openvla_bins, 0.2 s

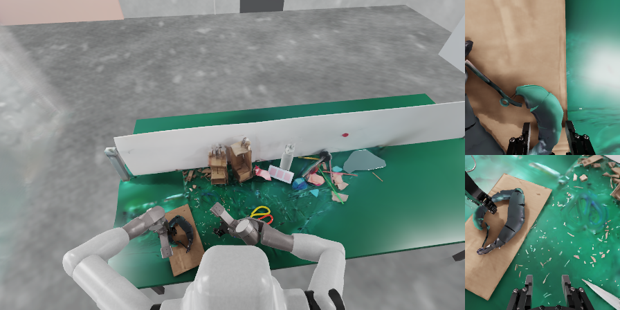R -66 342 1144, -50 16 85, 64 -58 50, 40. L -334 422 1248, -2 57 82, -95 25 -20, 48. Camera 1236, -1 -65 -76

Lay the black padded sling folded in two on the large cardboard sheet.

128 128 128 128 128 128 146 128 128 128 128 128 129 15
